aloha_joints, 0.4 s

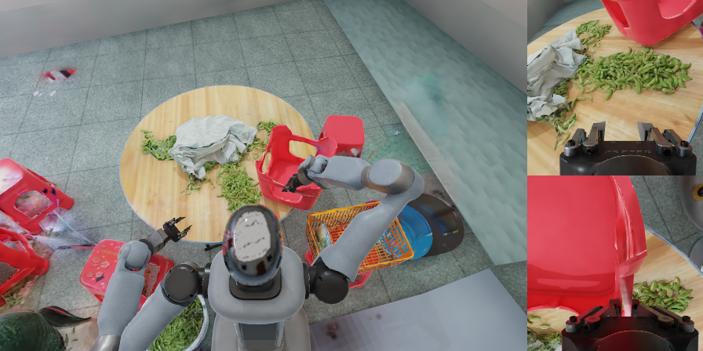R joints -106 -57 53 106 -87 14 24, 479 -113 174, 19 43 -88, -93 35 -2, 9. L joints 129 -50 -87 -136 -22 14 43, 313 318 182, 69 -38 -62, -68 -63 -38, 43. Camera -191 -28 1330, 55 1 -84, 0 -100 -1
[2.243, -0.868, -1.525, -2.367, -0.382, 0.243, 0.743, 0.42, -1.849, -0.989, 0.923, 1.847, -1.512, 0.243, 0.411, 0.08]

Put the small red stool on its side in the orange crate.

[2.243, -0.868, -1.525, -2.367, -0.382, 0.243, 0.743, 0.43, -1.842, -1.033, 0.961, 1.606, -1.402, 0.372, 0.774, 0.00]
